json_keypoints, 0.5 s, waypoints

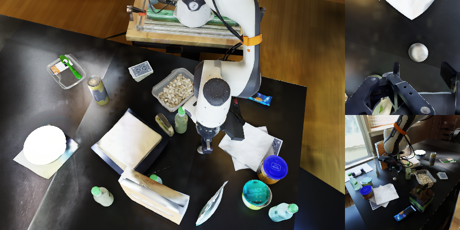R 609 82 94, -2 1 -100, 99 12 -1, 62. Camera 970 6 1001, -44 -5 -89, -10 99 0
{"arm": {"points": [611.2, 80.4, 214.5, 568.5, 76.7, 95.1, 650.2, 86.5, 93.9]}}

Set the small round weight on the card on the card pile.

{"arm": {"points": [619.4, 83.0, 205.4, 578.1, 79.8, 85.6, 659.7, 87.6, 85.3]}}
